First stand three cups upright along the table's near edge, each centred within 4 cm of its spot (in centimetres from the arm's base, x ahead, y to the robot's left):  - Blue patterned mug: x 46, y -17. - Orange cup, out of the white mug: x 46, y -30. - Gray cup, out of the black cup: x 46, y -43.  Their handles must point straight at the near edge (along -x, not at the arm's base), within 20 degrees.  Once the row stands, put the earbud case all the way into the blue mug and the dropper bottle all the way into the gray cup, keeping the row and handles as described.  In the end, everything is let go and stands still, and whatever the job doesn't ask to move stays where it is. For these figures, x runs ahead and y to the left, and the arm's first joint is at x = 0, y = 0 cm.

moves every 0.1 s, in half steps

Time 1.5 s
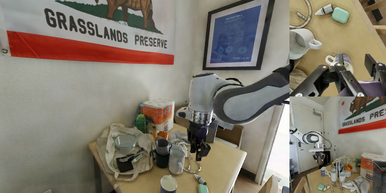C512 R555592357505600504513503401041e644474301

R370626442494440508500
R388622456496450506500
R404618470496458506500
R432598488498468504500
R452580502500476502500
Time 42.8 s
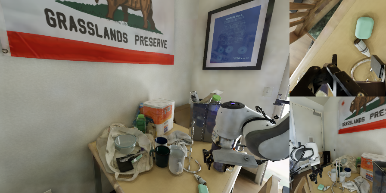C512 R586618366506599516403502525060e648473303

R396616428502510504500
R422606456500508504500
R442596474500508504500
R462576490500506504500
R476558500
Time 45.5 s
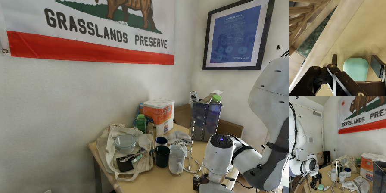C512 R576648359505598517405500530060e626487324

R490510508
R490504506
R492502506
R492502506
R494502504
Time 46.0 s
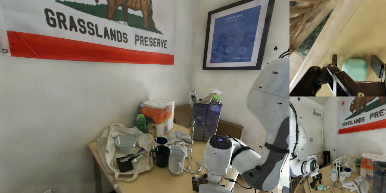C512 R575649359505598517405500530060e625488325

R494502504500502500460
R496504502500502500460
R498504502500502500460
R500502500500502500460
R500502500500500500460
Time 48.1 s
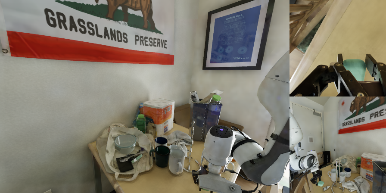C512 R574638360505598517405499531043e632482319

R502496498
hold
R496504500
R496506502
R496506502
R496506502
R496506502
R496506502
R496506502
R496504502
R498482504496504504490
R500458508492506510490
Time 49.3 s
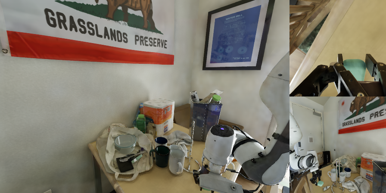C512 R575637359504599515405499532043e633481318

R510430518486512518490
R522418524486512522490
R546388536482516532490
R572370550470524546490
R590352562456534558490e592454384
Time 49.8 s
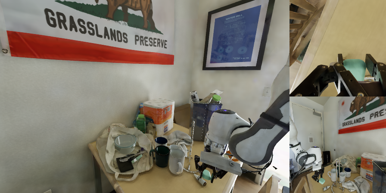C512 R577625365491600501410491544043e642477313

R610346578442540568490e590464412
R618338594428546578490e584476454
R622342614420548586490e576494518
R620352634416548588490
R622400646420542576490e548548654
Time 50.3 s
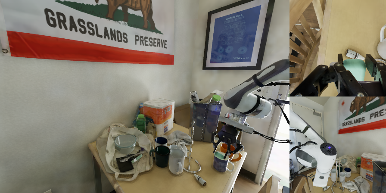C512 R598601379449580468432485572043e655475311

R622458650424534560490
R600526630434522542490e534606722
R576568612442512532490
R546586582460504520490
R524580558474500510490
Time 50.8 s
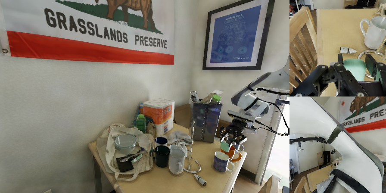C512 R617603398426550455446496584043e662487339

R508558538484498504490
R502536524492498500490
R502512516
R504500510
R506496506
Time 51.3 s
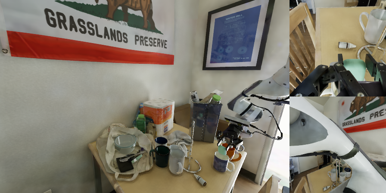C512 R617610402426547453446498584043e662495348

R506496504
R506498502
R506498500
R506500500
R506502500
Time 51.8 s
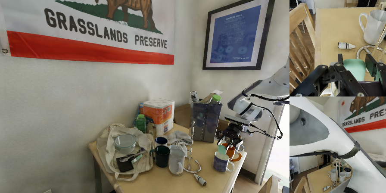C512 R617609402425547453446498584043e662495348

R506502500
R504502500
hold
hold
hold
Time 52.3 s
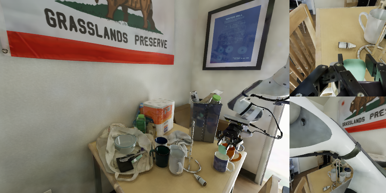C512 R618610402426547452446500584043e662495348

hold
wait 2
R500520498
R500540496
R500558498
R500572500
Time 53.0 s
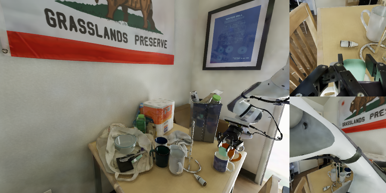C512 R618613401426546451446502584043e662497350

R500570504
R498560506506498502490
R498548508506498502490
R496538510508498502490
R496526510508500502490
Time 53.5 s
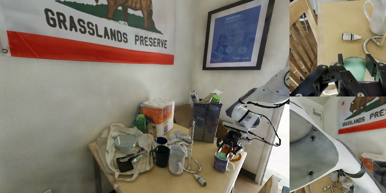C512 R618622401426546450445504584043e663502354

R496516508508500502490
R494510508508500502490
R494508508508500502490
R494508508508500502490
R494508506508500502490
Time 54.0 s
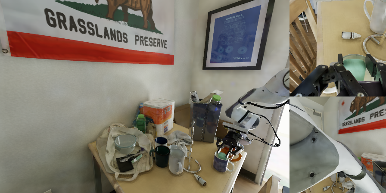C512 R619623401426546450445503584043e662503355

R494508504508500502515
R494504502506500502515
R494502500502502502515
R496500500500502500509
hold
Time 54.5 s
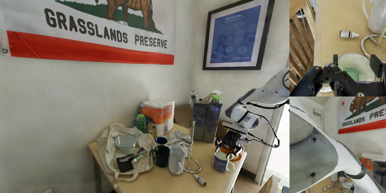C512 R618624402426547451445500584057e662503355

hold
R500500496
hold
hold
hold
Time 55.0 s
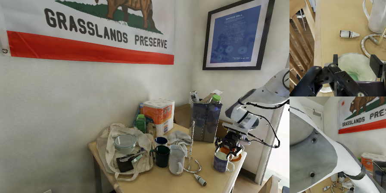C512 R618624402426547452445500584057e662502354

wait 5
R498474498502500500500
R496450494
R480426474532490498500
R464406452558480496500
R448412430584468492486
R438422412596460488486
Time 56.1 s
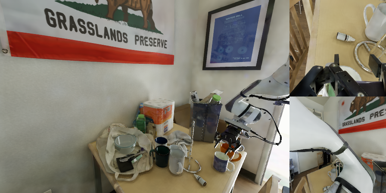C512 R612614400431560460437479575049e659490342

R436446402598454484489
R440470398598450482500
R444494404594444478500
R448510410592440474500
R448528420588436468500
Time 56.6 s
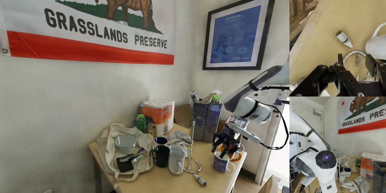C512 R598612385451586486415456529043e653475313

R448538428586432466500
R444556436580430460500
R442568442574428456500
R444582456562434458500
R444596470550442460500
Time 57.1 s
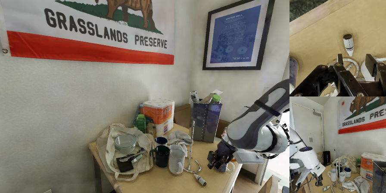C512 R588621373475596516406480473043e644474306

R456598486534458470500
R470594506526468474500e366558540
R478580518522476478500e378554530
R480568524516480482500
R484546528510488488500
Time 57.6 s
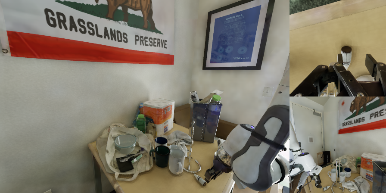C512 R584634370484595526410497457043e629481311

R490528530506492492500
R492516528504494496500
R490510522502494498500
R492508516
R492508516
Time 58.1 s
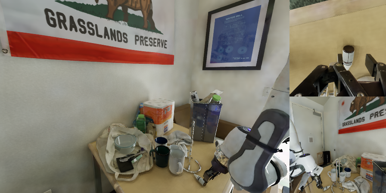C512 R583636372485595528411499455043e625483313

R494510514
R496508510
R498508504
R498504498
R498502496
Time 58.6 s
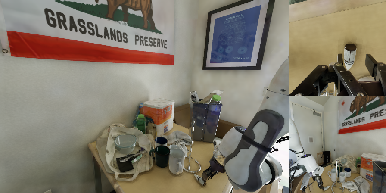C512 R583637374485595528411500454043e624484314

R498498496
R498496496
R500496498
R500496498
R500496498
R500496498
R500496498
R500496498
R502514502
R502530504500498500500
R502544508
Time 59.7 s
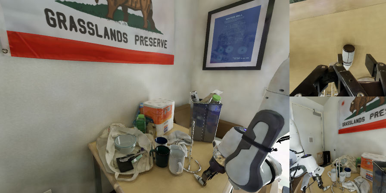C512 R583638373485595527412499452043e624484316

R502556512
R498556512
R494552510
R490546508
R490540508
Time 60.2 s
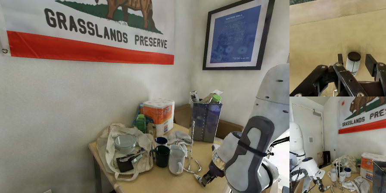C512 R583645375485595526413500451043e622489323

R490530508
R492522506
R492516504
R494512502
R494510502
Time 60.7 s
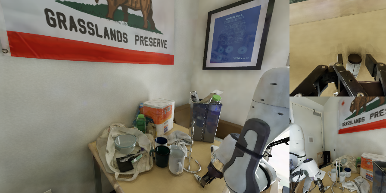C512 R583647375485595526413500451043e620491325

R496510502
R496512502500502502460
R498510502500502500460
R500506502500500500460
R500502502500500500469
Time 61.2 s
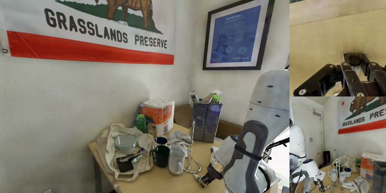C512 R582648376485595527412500452024e619492326

R500500500500500500475
R500500500500500500476
R500488498500500500476
R500476498
R500456498
R500436498
R502426496
R504424490
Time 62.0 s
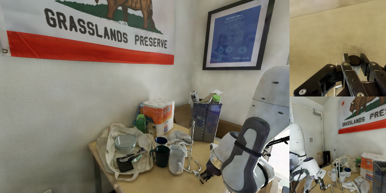C512 R581643378485595529411500454023e620490323

R506440484
R510456480
R514472480496496498490
R516480482496496496490
R514484486496496496490
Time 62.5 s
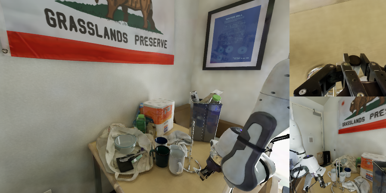C512 R581639377485595528411500454023e623486318

R512484486
R506482486
R504486490
R504490494
R504496498
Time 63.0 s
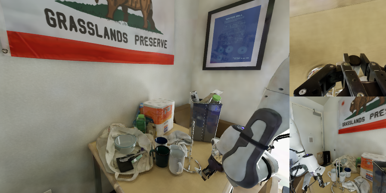C512 R582637375485595527412500452023e624484315

hold
R500504504
R498506504
R498506504
R498506504
R498506504
R498506504
R498506504
R498506504
R502482508504494496490
R506456512506488492490
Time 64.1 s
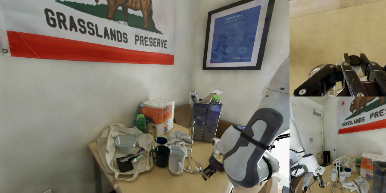C512 R584636376486595527413501451023e624483313

R534418530510470478490
R556386540514452466490
R586370558514432450490e532464344
R620360576516414434490e530470346
R648358592516398420490e522480358
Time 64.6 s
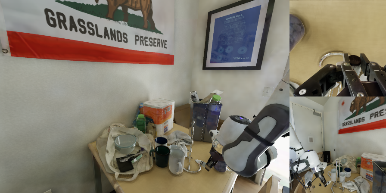C512 R590627383495595531424517437023e623481299

R670356608516386406490e508492370
R682362620514378396490e488504392
R686370628512376388490e470516414
R682390628506382388490e450528444
R664418616500400394490
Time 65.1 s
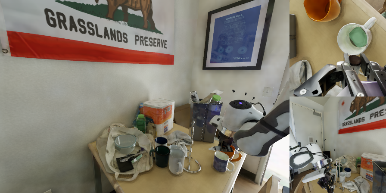C512 R618609402521588541495543410023e622481289

R646448602494416402490
R640466600488424406490
R644480608484430408490
R644490616480436412490
R632500612482448426490
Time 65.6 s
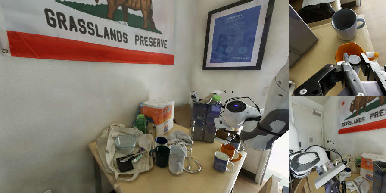C512 R645602421546573550556520420023e609490296

R618510604484458438490
R586516586488470458490
R562520570492480472490
R538520552496488486490
R522520540498492494490
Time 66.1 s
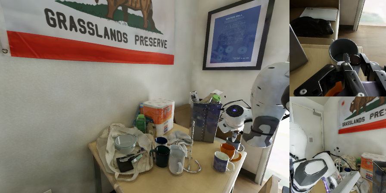C512 R662604434555564553569500428023e602500310

R508516526500494498490
R500514516
R496512508
R494512506
R494512504
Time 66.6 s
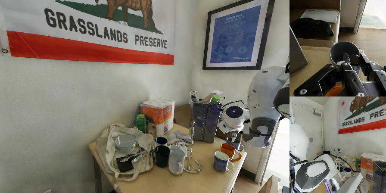C512 R662604436555564554571499429023e601502313

R496510504
R498506504e510492510
R498504502e510492506
hold
hold
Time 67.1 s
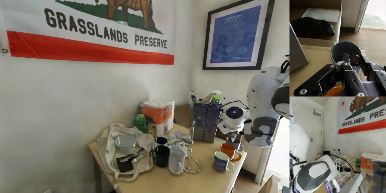C512 R663605437554563555571499430023e602502315

R496500496
R496500496
R498500496
R498500496
R498500496
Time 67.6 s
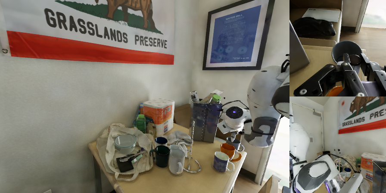C512 R662606437554564555571500430023e602502315

hold
R502500496
R504500496
R504500496
R504500496
R520498512
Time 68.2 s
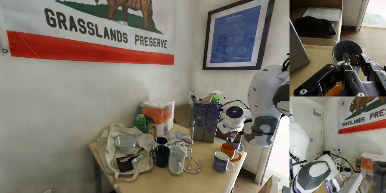C512 R662605437554564555571501430023e603501315

R536498528
R554498546
R562498564
R552502564
R540506560498494500490
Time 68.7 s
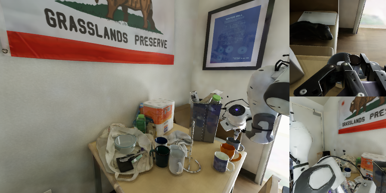C512 R673605443555564553569501427023e606502323

R522514546498492498490
R508518534498492498490
R498528524498492498490
R494536518498492496490
R494556516500492496490
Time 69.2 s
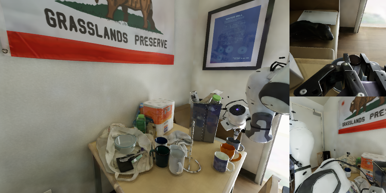C512 R675608446554566553569501428023e608503329

R498572514500494494490
R502586514502496494490
R504594516502498494490
R504584518504498494490
R506572520504498494490
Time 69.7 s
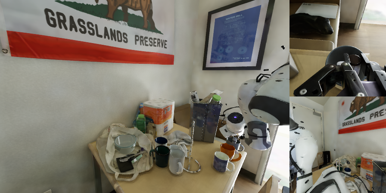C512 R674621446554567552570499429023e605512334

R506556520506498496490
R506544518506498496490
R506532516504498496490
R506522514
R504516514
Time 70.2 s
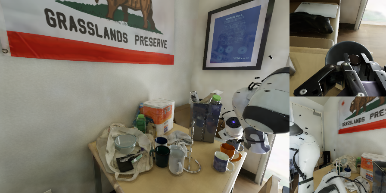C512 R674626447554566552570499429023e602519336

R504514512
R504514512
R506514510
R504514510504498500514
R504512506502498498510
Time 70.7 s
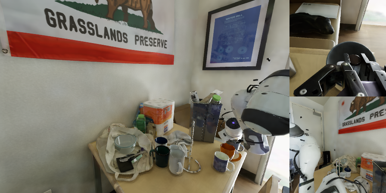C512 R674627448554565553570500429026e602521336

R502506504502498498510
hold
hold
R498496500
R498494498
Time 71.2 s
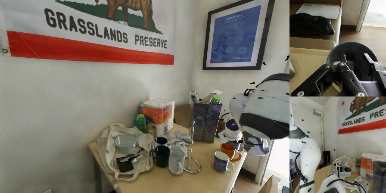C512 R675628449554564554571500430033e601523337

R498496498
R500496496
R500496496
R500496496
R500496496
R500496496
R500496496
R498496496
R498498496
R498498496
R498498496
R500498496
R500498496
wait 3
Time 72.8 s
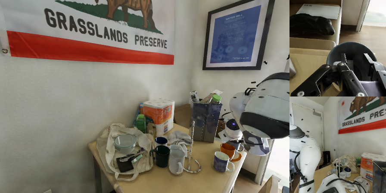C512 R675628448554564554571500429033e601522336

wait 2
R500476500
R500452498
R486412480500516522500
R472384460502532544500
R456382442502552568540
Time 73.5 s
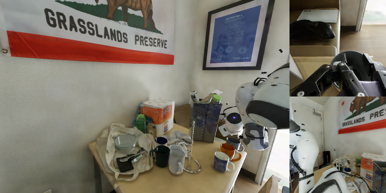C512 R674617447555566552564508423035e606511332

R444388430500564586540
R426406428500574596540
R410412434500578600540
R400422440498584598532
R404430440494588590524
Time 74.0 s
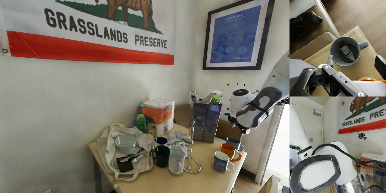C512 R667602436536588530511528405077e635482320

R412436444488592578514
R418438450484594568505
R424442458482588556500
R432444466482580544500
R442452474484564532500
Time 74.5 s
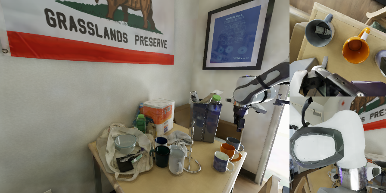C512 R654593425508599508451511413087e653475313

R452456480486552522500
R460464488488540514500
R468468492492530510500
R478476500496520506500
R484482506498514502500
